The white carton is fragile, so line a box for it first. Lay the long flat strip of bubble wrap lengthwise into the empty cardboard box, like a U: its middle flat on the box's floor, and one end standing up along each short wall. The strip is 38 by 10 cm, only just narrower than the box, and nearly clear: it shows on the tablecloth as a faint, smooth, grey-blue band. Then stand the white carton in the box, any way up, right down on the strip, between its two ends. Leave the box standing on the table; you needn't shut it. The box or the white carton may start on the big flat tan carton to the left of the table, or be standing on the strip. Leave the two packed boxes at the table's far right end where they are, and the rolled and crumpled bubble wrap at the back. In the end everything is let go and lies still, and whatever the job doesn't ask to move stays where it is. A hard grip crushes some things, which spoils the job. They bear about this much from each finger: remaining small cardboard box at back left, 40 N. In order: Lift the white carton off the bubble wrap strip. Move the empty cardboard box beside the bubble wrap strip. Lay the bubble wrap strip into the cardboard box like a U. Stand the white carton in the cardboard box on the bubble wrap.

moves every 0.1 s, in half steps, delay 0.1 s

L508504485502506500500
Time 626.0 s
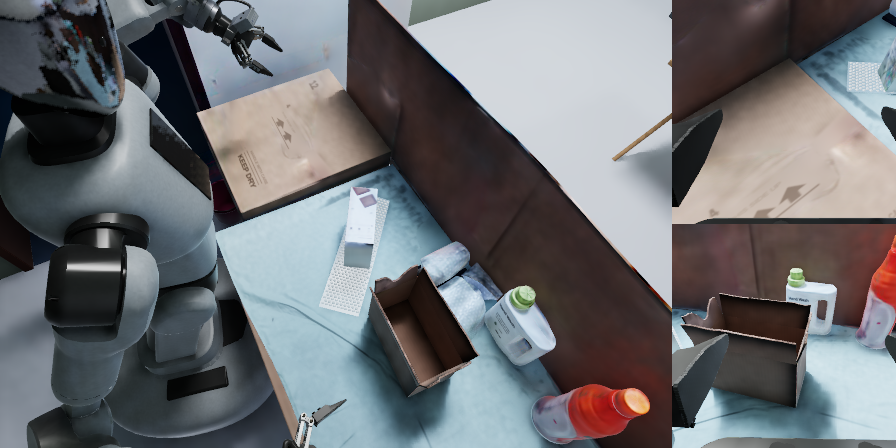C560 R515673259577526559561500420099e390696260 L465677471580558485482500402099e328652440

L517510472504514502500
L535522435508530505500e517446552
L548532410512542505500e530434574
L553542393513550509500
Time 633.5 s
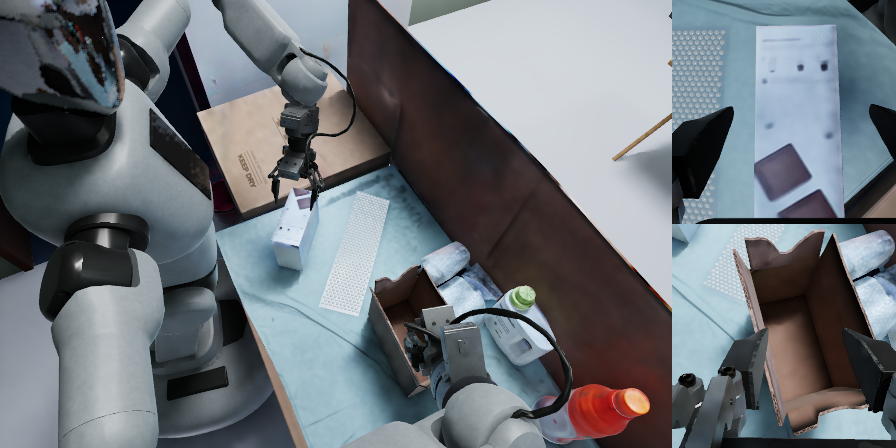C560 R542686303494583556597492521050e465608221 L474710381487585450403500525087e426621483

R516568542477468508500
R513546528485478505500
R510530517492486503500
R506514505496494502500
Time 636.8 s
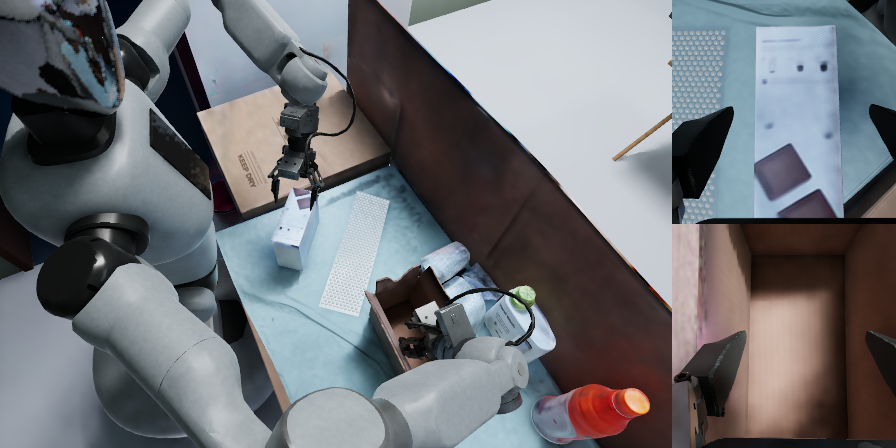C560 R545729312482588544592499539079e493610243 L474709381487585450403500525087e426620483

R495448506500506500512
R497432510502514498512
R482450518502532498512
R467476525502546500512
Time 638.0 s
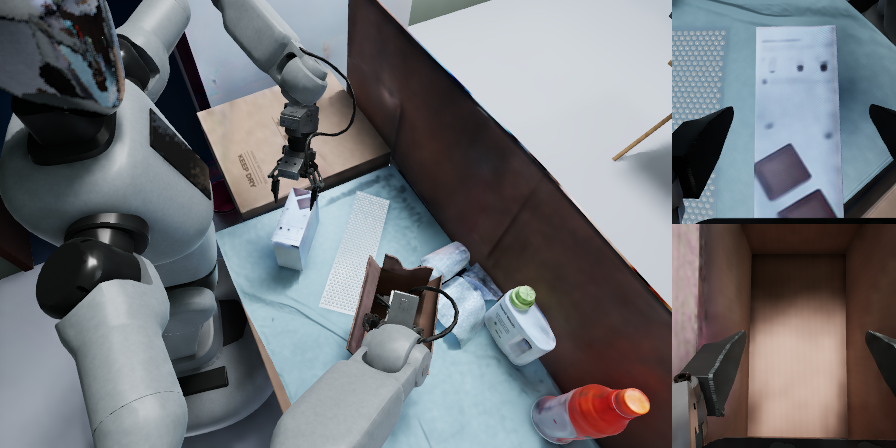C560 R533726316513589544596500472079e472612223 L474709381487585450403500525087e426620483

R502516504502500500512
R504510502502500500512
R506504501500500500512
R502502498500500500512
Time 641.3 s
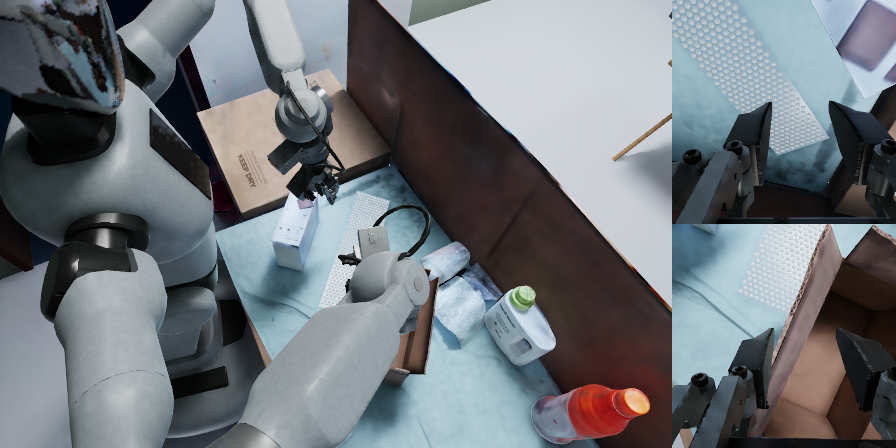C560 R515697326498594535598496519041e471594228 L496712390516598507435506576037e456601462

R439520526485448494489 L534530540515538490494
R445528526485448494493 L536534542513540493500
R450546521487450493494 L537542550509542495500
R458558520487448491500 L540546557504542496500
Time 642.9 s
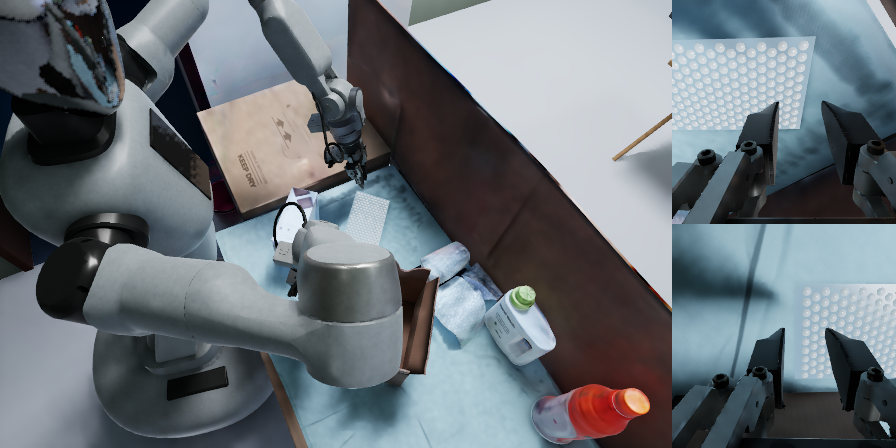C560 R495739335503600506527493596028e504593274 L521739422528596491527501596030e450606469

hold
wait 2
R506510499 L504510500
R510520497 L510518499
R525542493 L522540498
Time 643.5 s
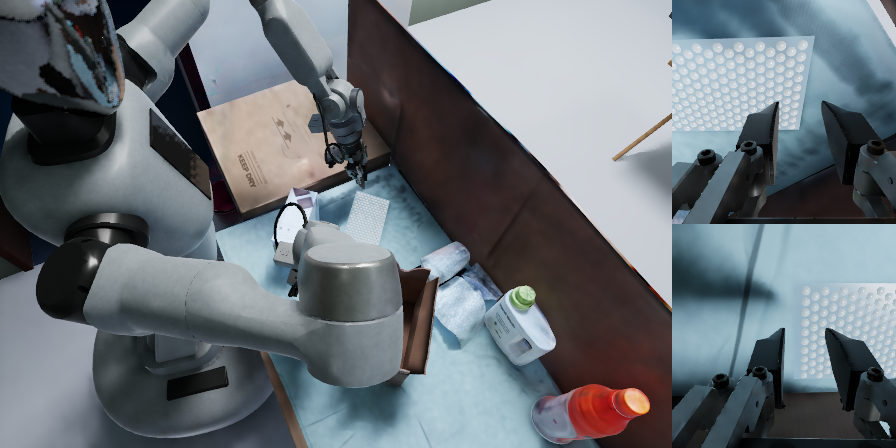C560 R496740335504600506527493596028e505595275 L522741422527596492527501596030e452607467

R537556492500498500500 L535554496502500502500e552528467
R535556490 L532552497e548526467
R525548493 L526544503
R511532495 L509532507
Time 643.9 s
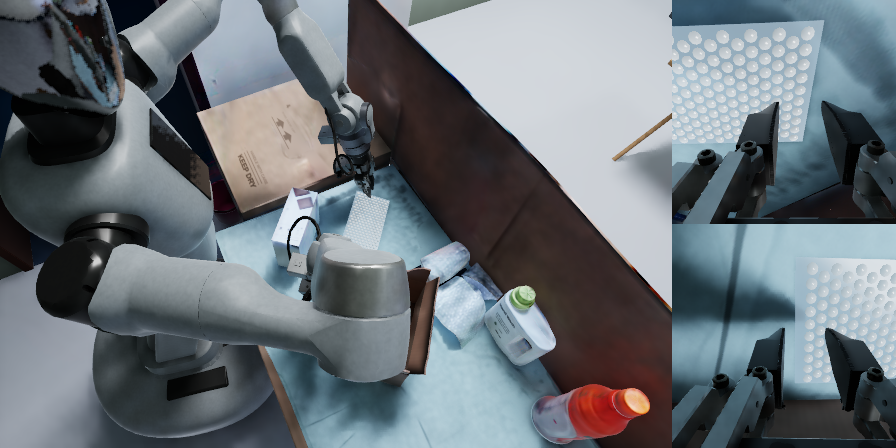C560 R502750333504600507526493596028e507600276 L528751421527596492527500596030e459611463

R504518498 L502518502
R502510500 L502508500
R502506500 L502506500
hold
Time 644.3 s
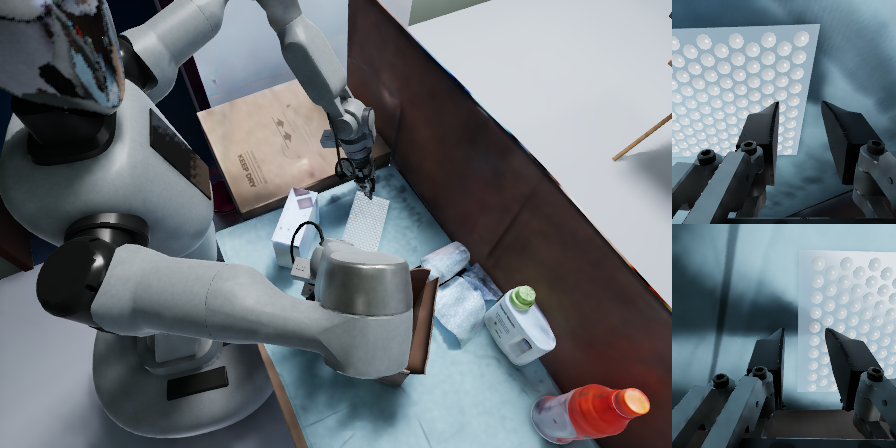C560 R502753333504600506526493596028e508603278 L528753422527596492527500596030e461613462

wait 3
R498504500
R498508500
R500506498
R500504498
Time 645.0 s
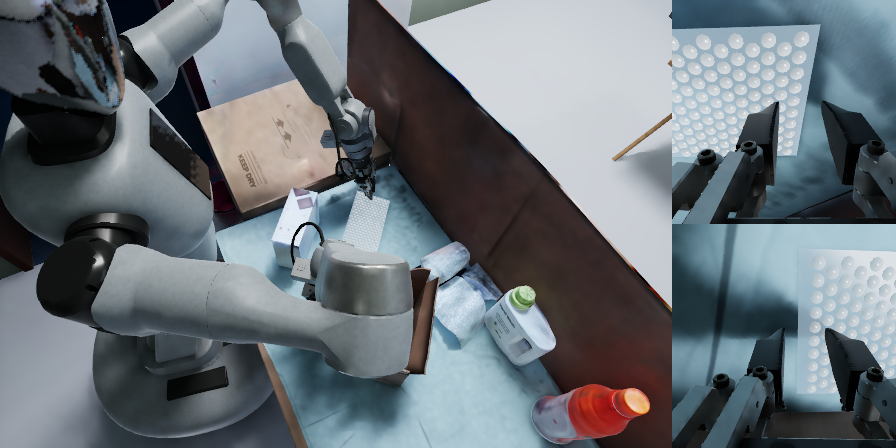C560 R502753333504600506526493596028e508603278 L528753422527596492527500596030e461613462

R500504498
R500504498
R500504498
R500504498
R500504498
R498504498
R498496498 L498498500
R498488498 L498494500
R500490498498500500472 L500494500500500500471
R502494498500500500472 L498496500500500500471
R502496500500500500482 L498498500500500500482
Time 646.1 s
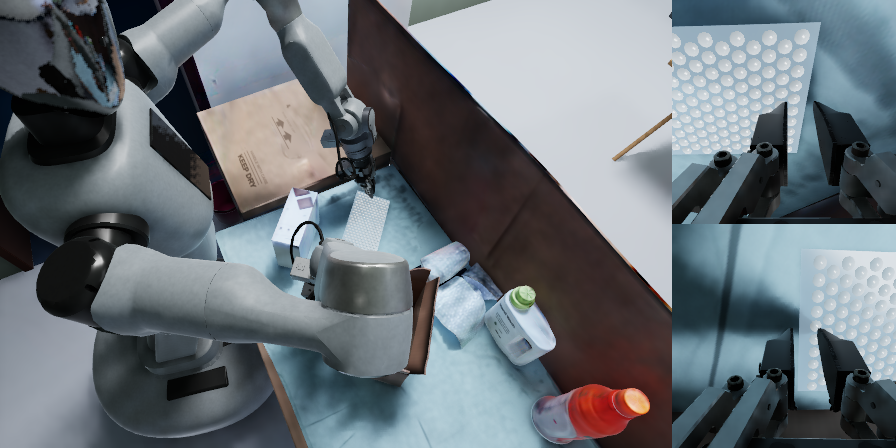C560 R502752333503600506526493596013e508603278 L528753421527596492527500596014e461613462

R502498498500500500492 L500498502500500500492
R502498498500502500492 L502498502500500500492
R502498498500502500492 L500498502500500500492
L500500502
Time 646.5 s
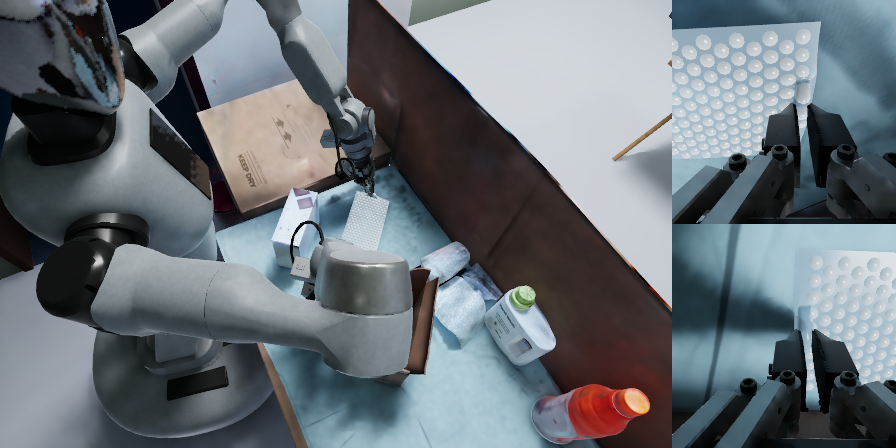C560 R502752333503600506526493596008e508602277 L528752421527596492527501596009e460613463

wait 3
R498488502 L498488500
R495474506 L494476499
R491446511 L488446495
R488424517498500498492 L483424492500500498492
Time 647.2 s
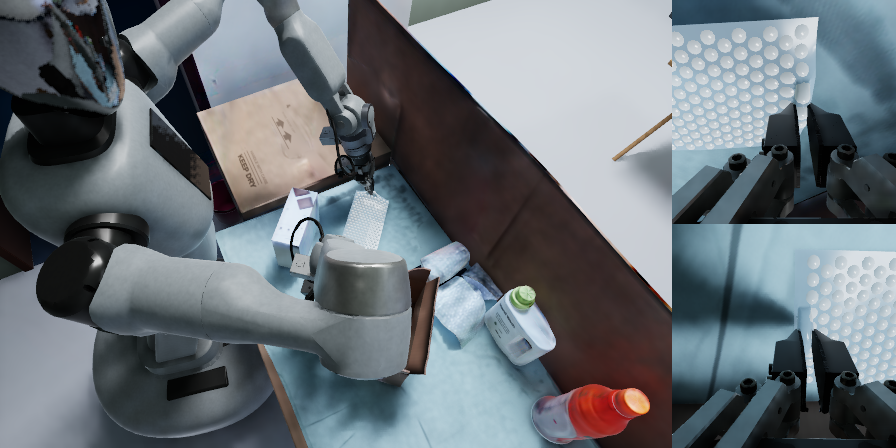C560 R501747334503600506527494596008e506598276 L527747422526596492527500596009e457609464

R486404519 L479404486498502496492
R482394516502500496492e462438460 L474398481
R479384508e450438440 L472390479494502499492e445418502
R474380503502500496492 L472382477494502499492e440414498
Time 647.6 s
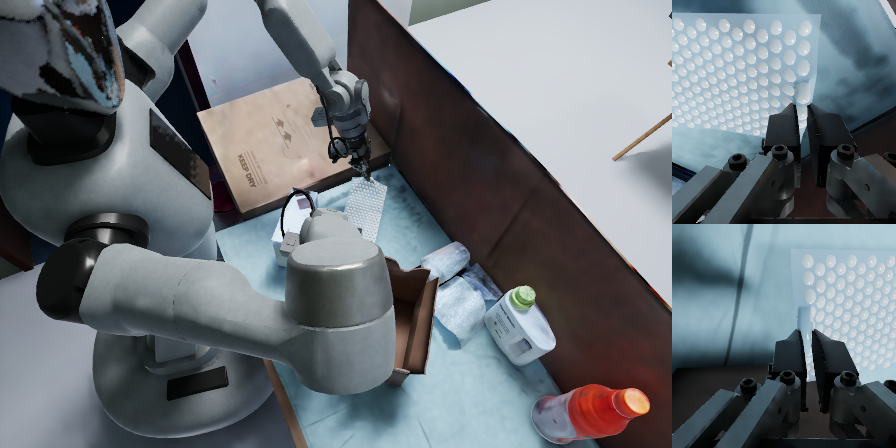C560 R498726335505600505528494596008e498585269 L523726419528595490527502596009e447597467

R474374499503498494492 L470376481494502499492
R472372495504498496492 L470376479494502497492
R477376490e416462417 L476380475494502497492e433422483
R483382486503498494492e418478417 L479384470494502499492e443416466
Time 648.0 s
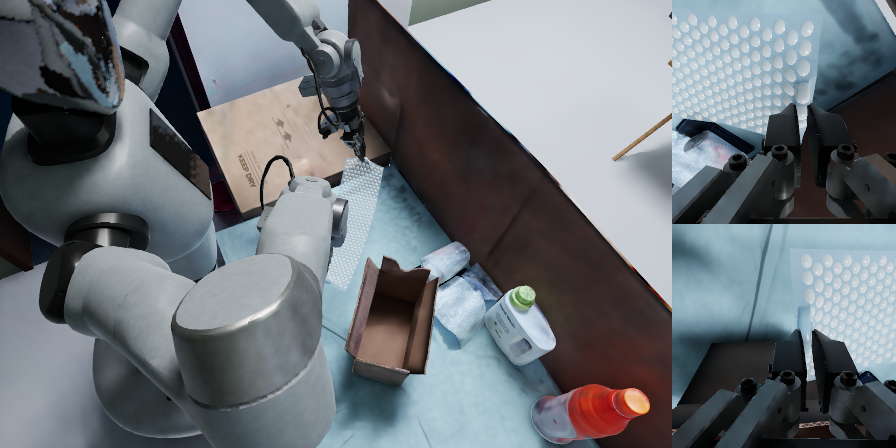C560 R493704333506600505528493596008e485575257 L518705417529595487527505596009e435584467

R494398477505498494492 L490400461496502500492
R503412468504498496492 L501416450496502500492
R519432452 L513434429496502502492e511436433
R532444441 L527444418496502502492e529432413
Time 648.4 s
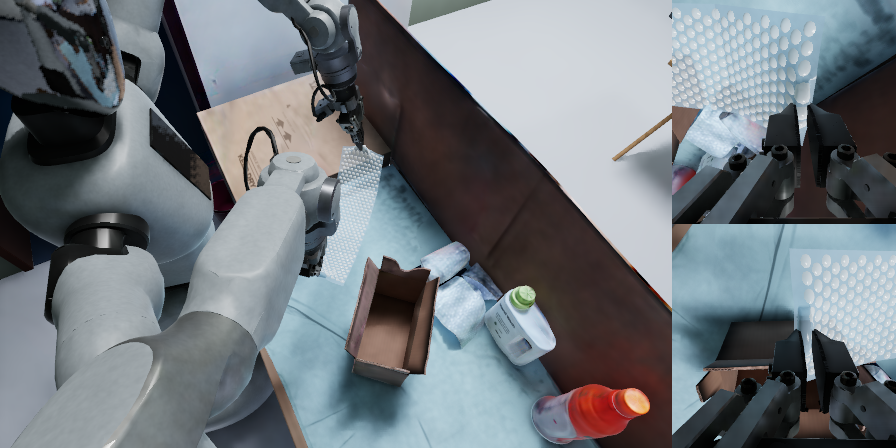C560 R492683326508599507527491596008e468576238 L517684405528594482528510595009e430569457

R548464427504502500492 L540462408
R557476417 L551476399498500502492
R560486412506502503492 L554486385496502504492
R562488410 L558490385
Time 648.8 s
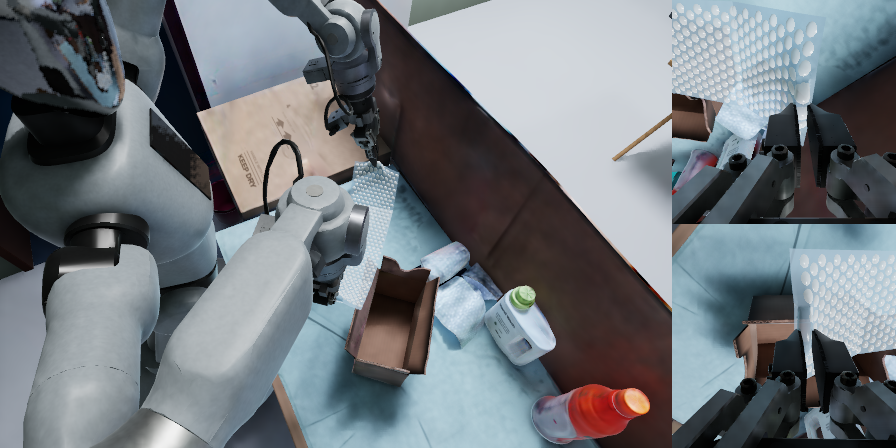C560 R502678309507599509526490596008e457587224 L525678384525595479528513595009e441561439

R564490408504504500492e456552461 L560490384498500502492
R566490408504504500492e461536474 L561488382496502504492
R563488418 L554486385e568532447
R561488434504504502492 L550484387498500502492e564540461
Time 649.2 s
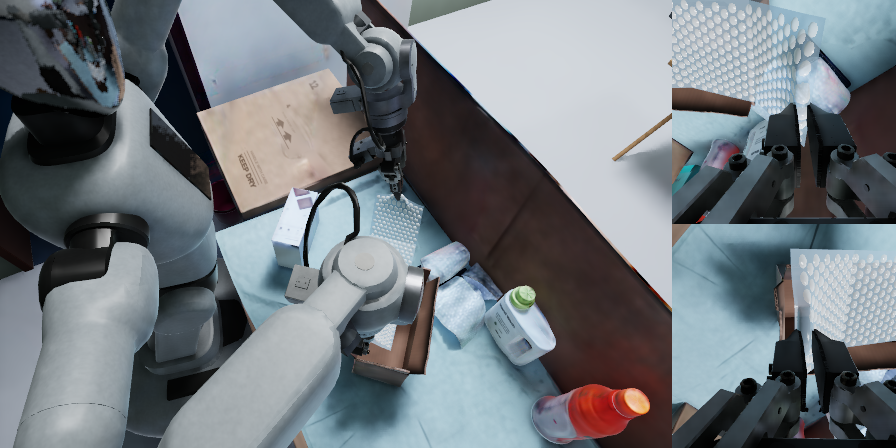C560 R514676291506599511527488596008e451594218 L536677361523595478528515595009e454562423

R552482483e509442525 L524478384
R546478521e525404549 L508474388
R533476546 L492472407e519512472
R528480563 L484474420e526528503
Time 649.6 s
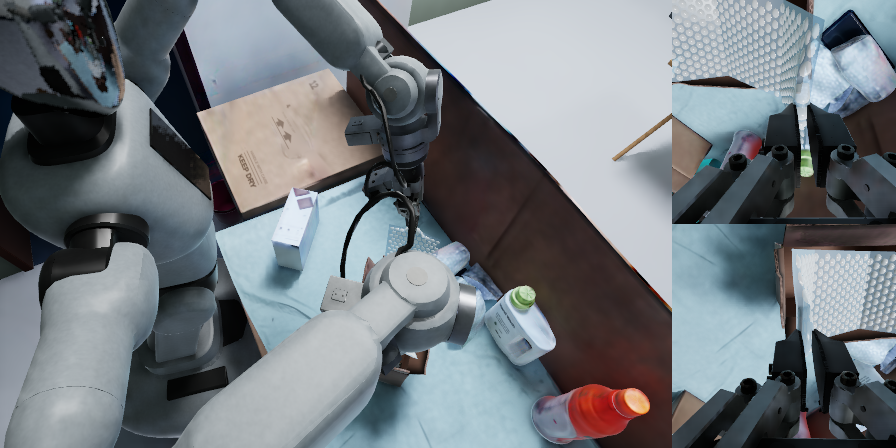C560 R523672292505599512528487595008e452587222 L538673342522595478528516595009e461566414

R519484552 L484482440
R513490532 L488488459
R506498515e506476521 L496494483e511514509
R503500506e501482512 L497500490e507512511
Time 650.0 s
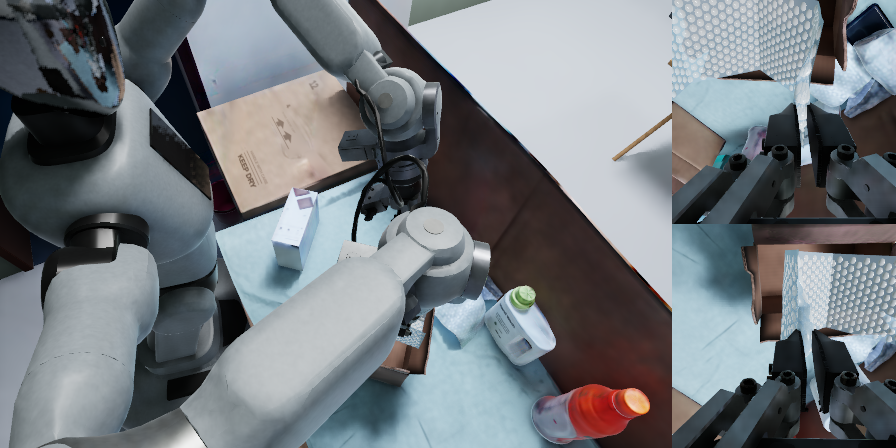C560 R526669301505599512528487595008e458578230 L536670332522595477528516595009e465569414

L498502496
L498500496
L498500496
L498500496
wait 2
R494506501500498498492 L492506501492498497493
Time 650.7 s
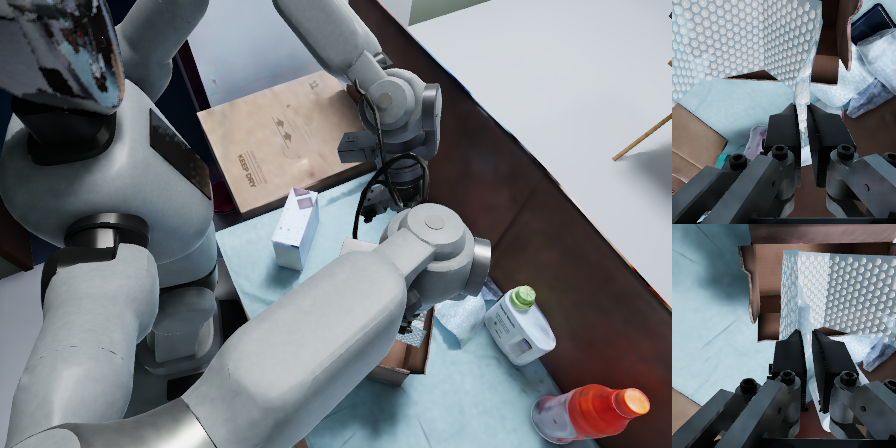C560 R526669301505599512528487595008e458577231 L536670332522595477528516595009e466571417

R490512503499496494492 L484510502488498495493
R479526506497496490492 L469526507485498494493e506538579
R475536507497494488492 L462536502481496494493e509554589
R479542506498494496492 L466546500488498501493
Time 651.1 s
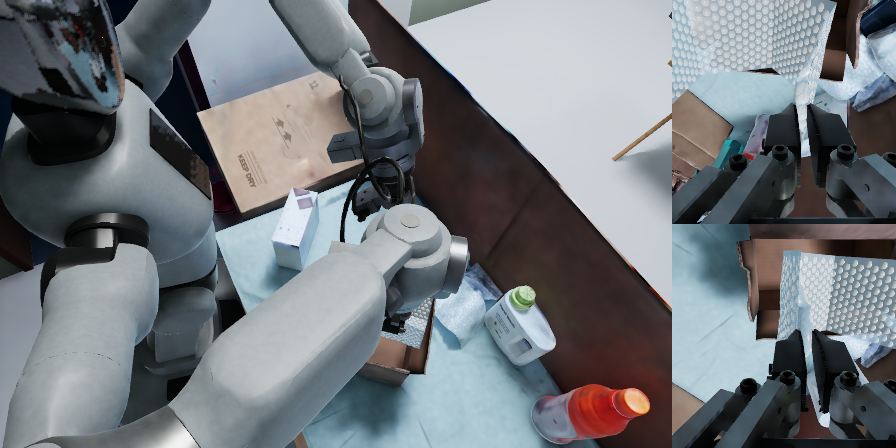C560 R524673301512599510524487596008e457578229 L534673334529590468525526593009e466575425

R488544503e510510497 L477546494
R500540498501500506492 L499538494502502504493
R504536496501502510492 L508534499503500508493e528544501
R515528494503502512492 L516526498503500512493e535548496
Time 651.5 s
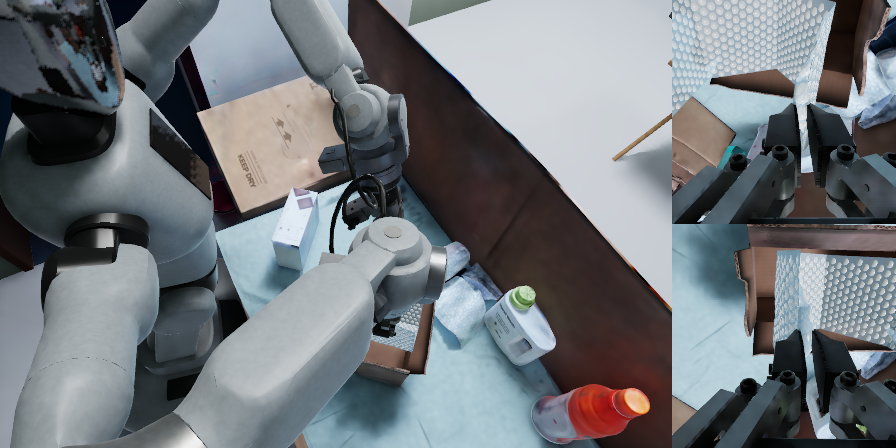C560 R523680302509599511524487596008e459580229 L531681332525591468526526593009e470582429

R519524492505500515492 L521520494502500516493
R521530492503502512492 L525524495503500512493
R519536494501502510492 L525532495501498508493e530546487
R511548495501500508492e534528504 L516548502501498506493e528558499
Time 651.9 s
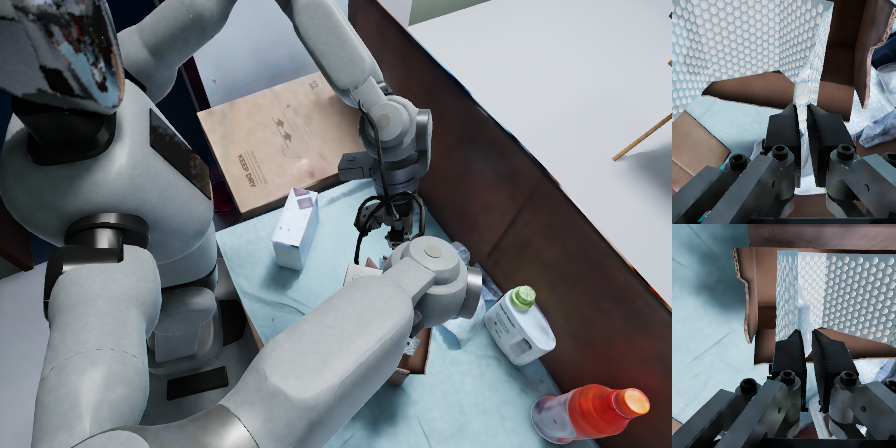C560 R527686301500599513525487596008e465582231 L535687332517594469523527594009e475590426

R509556495e530536497 L508554497499500506493
R504556498502500504492 L504552496
R502550500 L504548498
R502536498 L502534500502500502493e514544505
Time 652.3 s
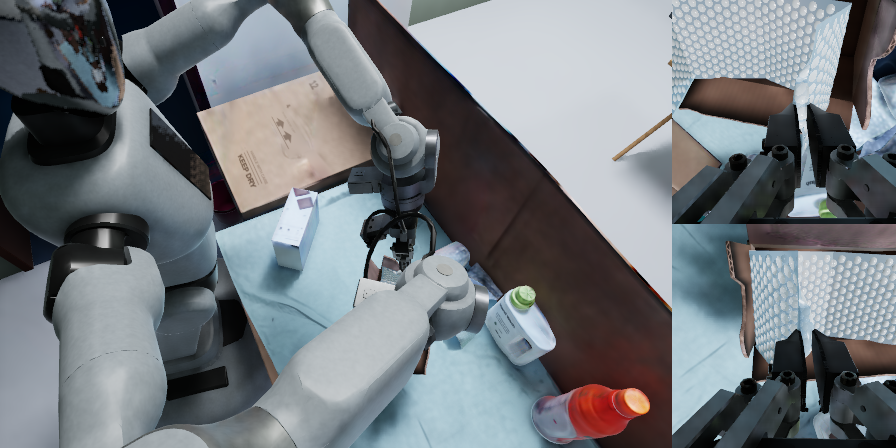C560 R528696300498599514525487596008e470586232 L536697331515594469523527593009e479599426

R498524500 L502522500e511542507
R500512498e506514497 L500508496
R500506498e504512496
hold
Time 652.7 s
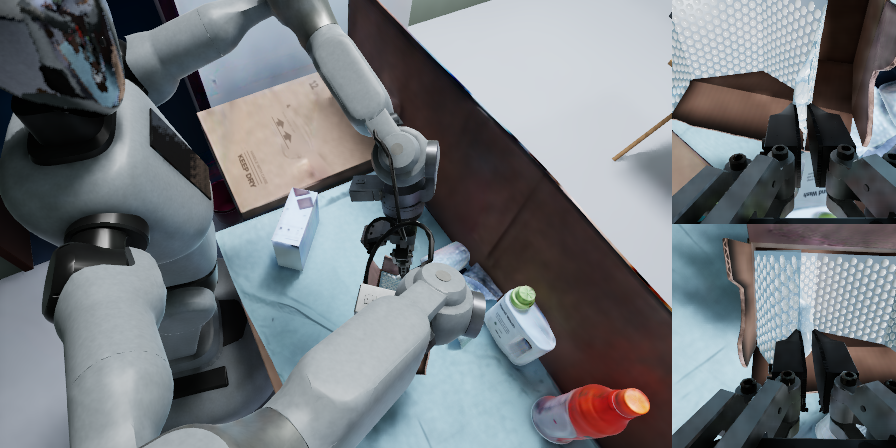C560 R528699300498599514525487596008e472587232 L536700331514594470523527594009e481604427

hold
hold
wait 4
R502506502 L502506504
R501512506 L501512506
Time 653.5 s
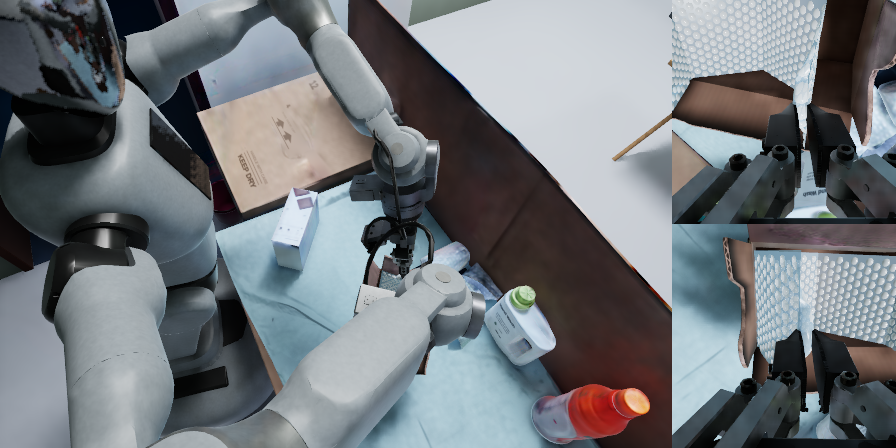C560 R528700300498599514525487596008e472588232 L537700331514594470523527594009e481604427

R501528512 L503528514502498500493
R502538516 L504540521
R499546512 L502548522504498498493e504542517
R499548508 L502550520e505544515
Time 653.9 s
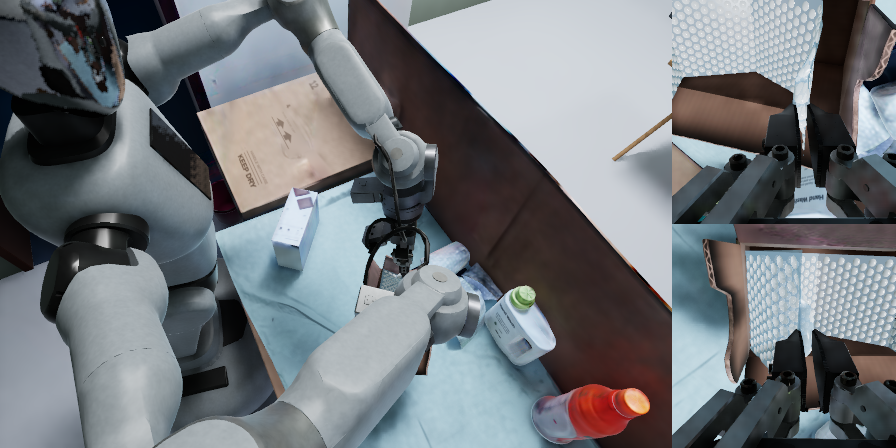C560 R529707303498599514525487596008e475590233 L538707335516595472522524594009e482608428

R495550493 L495550510504500498493
R490550481 L497550508
R487546470e491536475 L494546501506502499493
R483542468500502500492e485536472 L494544499
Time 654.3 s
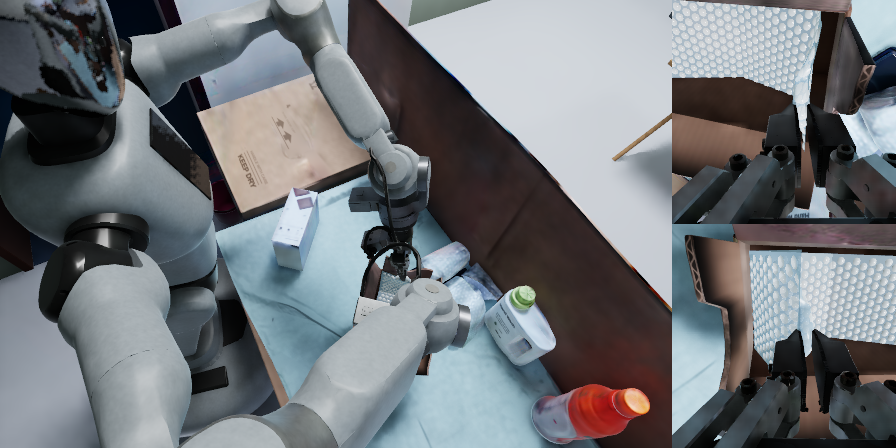C560 R528716299499599513525487596008e477593233 L537716337516595475523521595009e483615429

R488526481500500500514 L498526498504500498515e504530498
R493512493500500500514 L500516502502498498515e502528504
R496504500500500500512 L500504496498500500512
R496502502
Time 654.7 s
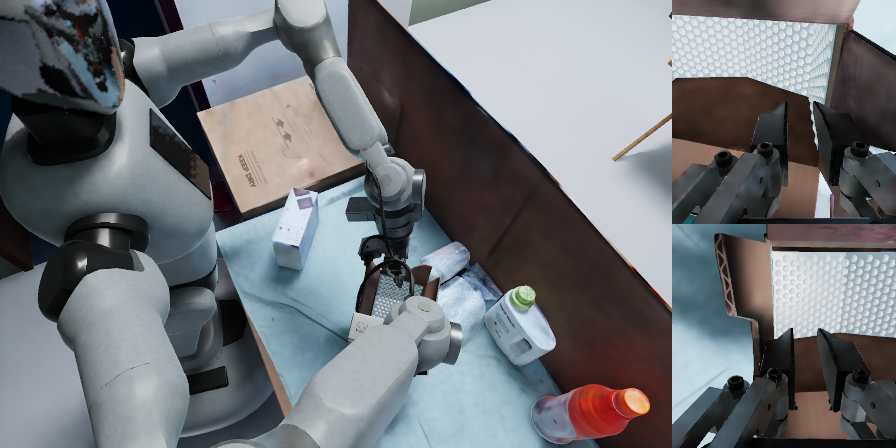C560 R527719296499599513525487596020e476597230 L537720337517596476523519595021e483618428

R496502502
hold
hold
hold
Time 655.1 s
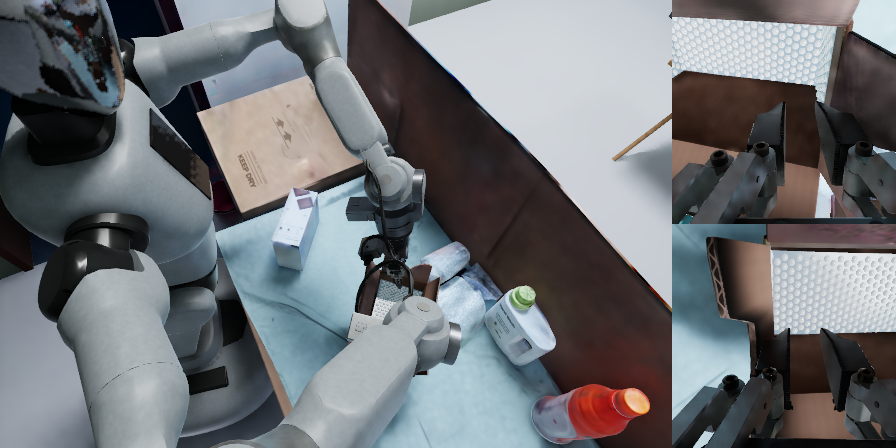C560 R527720296499599513525487596021e476597230 L537720336517596476523520595022e483619428

hold
hold
hold
hold
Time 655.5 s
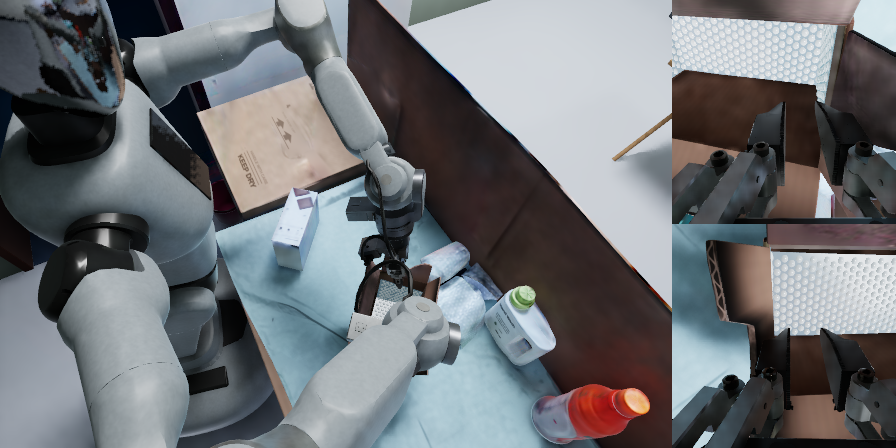C560 R526720296499599513525487596021e475597230 L537720336517596476523520595022e483618429

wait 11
R500482498 L500482504
R499464494 L501464506
R501424488 L503424510500498498500
R502396482 L501398514
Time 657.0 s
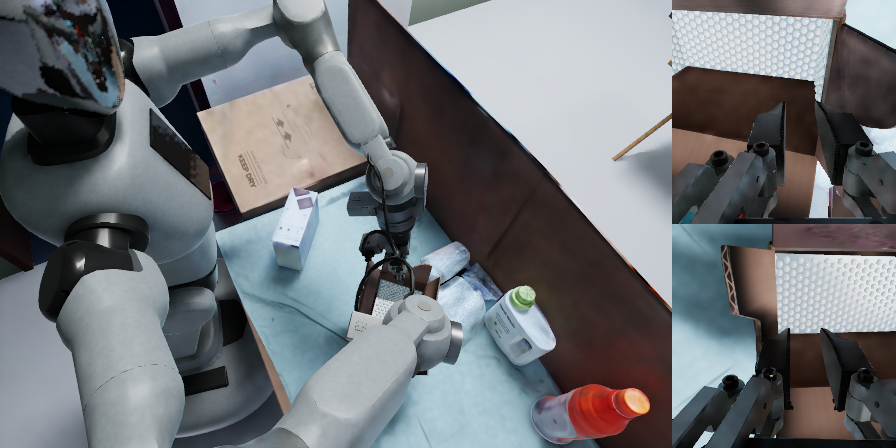C560 R526715295498599513526488596021e473596228 L537715338517596476523520595022e482616430

R510400465498502496500 L488406523498486502512
R512420447496506496500 L471434527496472504512
R510452425494510497500e448530462 L446470533495460508526e472492553
R515470411492510497500e451538465 L430490533493454509520e472506559
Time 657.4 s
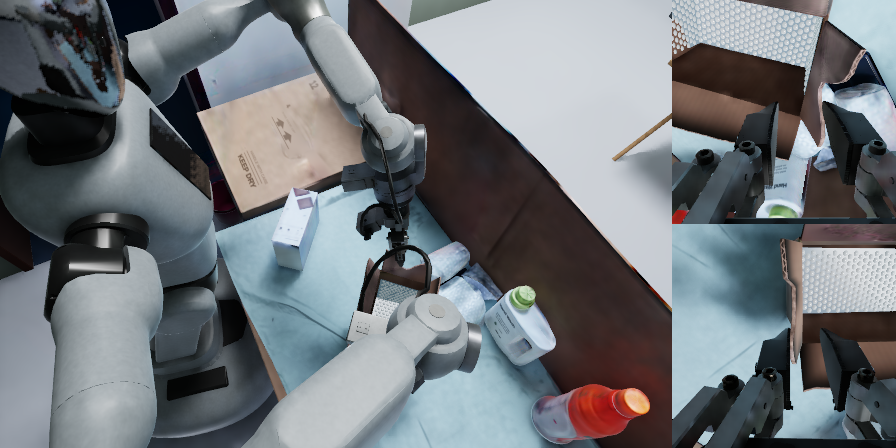C560 R526697284500600510529491595021e461597222 L533698344519595477502523597038e477607438

R513480411494510497500 L422504534491452511530
R515480417494510497500 L422504534491452511520
R513484431494508497500e473502489 L422502536491454513529
R512486443496506498500e480484498 L420502538490456515520
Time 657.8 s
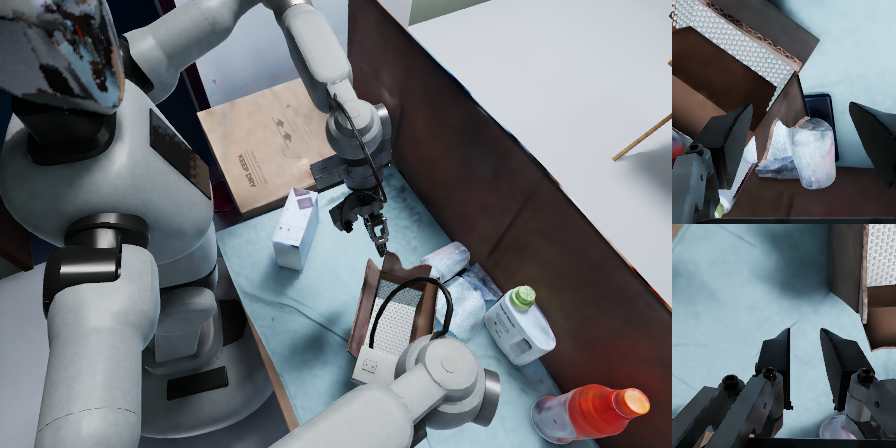C560 R528694268501600505534495594021e454602216 L519699351520595477465529589071e470608450

R508488459 L421506542490456519524
R507492473498504500500 L419508544488458523515
R503494488e499468510 L418512550487460527509
R502496496e501460514 L418512552485462529500
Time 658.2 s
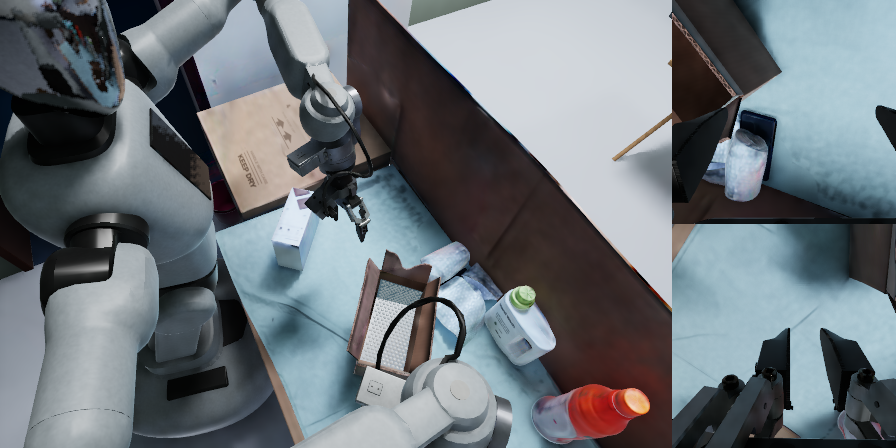C560 R529693262501600504536496593021e452600216 L506700360514596475437528572094e461611461

R500496496 L420514554483464530500
L420516556482464534500
Re501476510 L420518558480464536500
R502496500e501472512 L417518560480466536500
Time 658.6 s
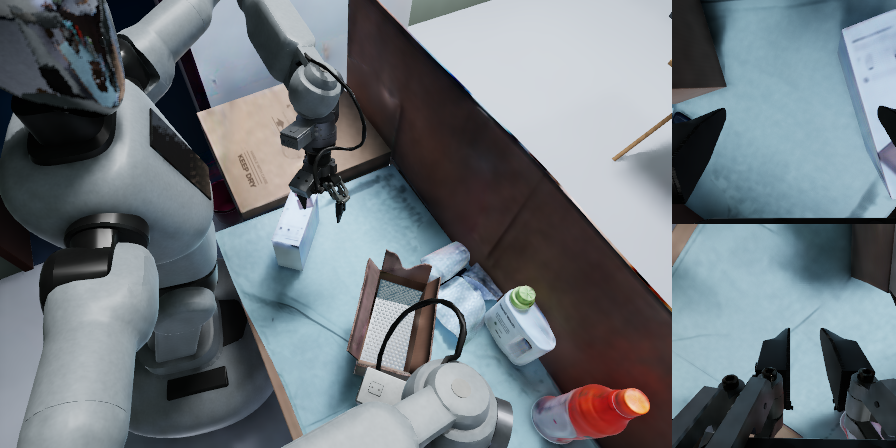C560 R529693262501600504537496593021e452595218 L488703372499593462412517545095e442619476

R500496496 L424518554483470532500
L433516545485474531500
L452512531490482521500
L470508521493490513500
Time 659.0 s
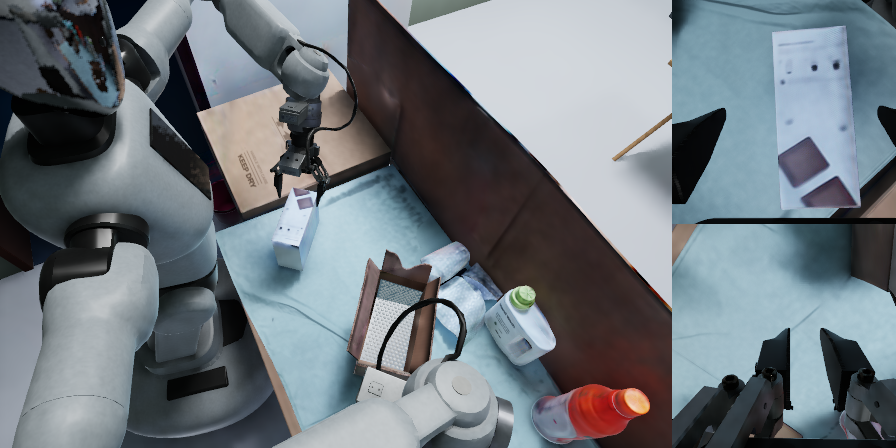C560 R529693262501600503537497593021e452593219 L476705382489587451403503526095e425624484

Re501482508 L481502506495496506500
Re501484508 L492504503
L496502500
L496502500
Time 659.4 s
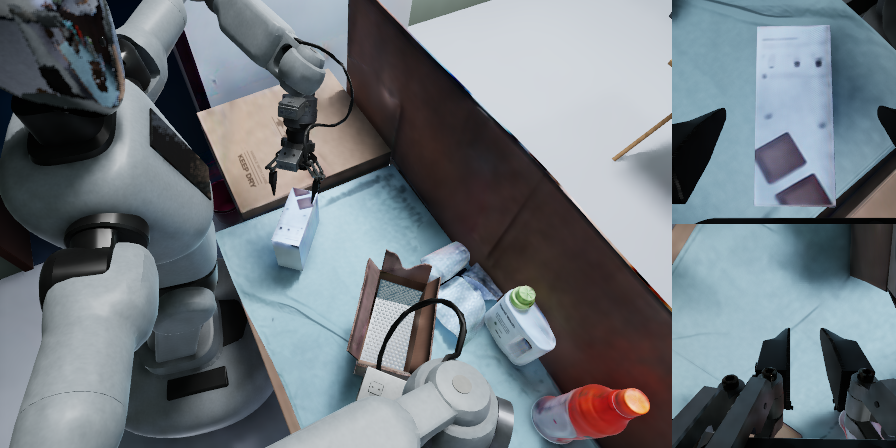C560 R529692262501600503537496593021e452591220 L474706383488585449403501524095e421625485

hold
hold
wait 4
L500514496
L501528492
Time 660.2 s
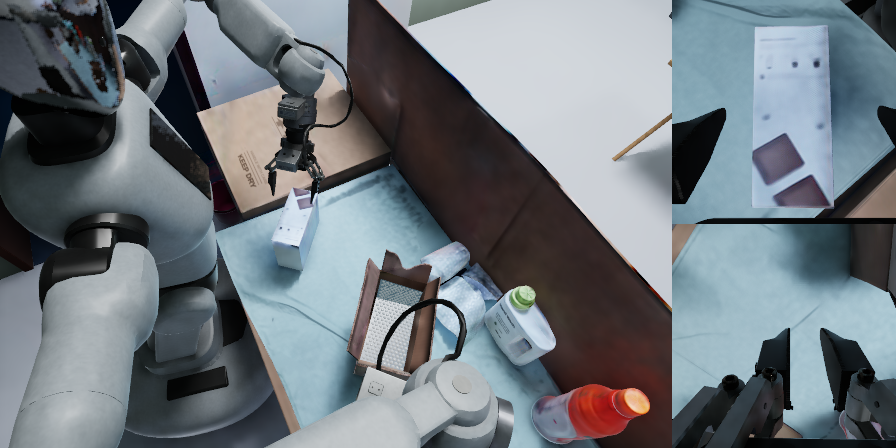C560 R529692262501600503537496593021e452591220 L474707383488585449403501524095e422626485

L501558488
L503580486
L499580492500500502484
L500568498500500502484
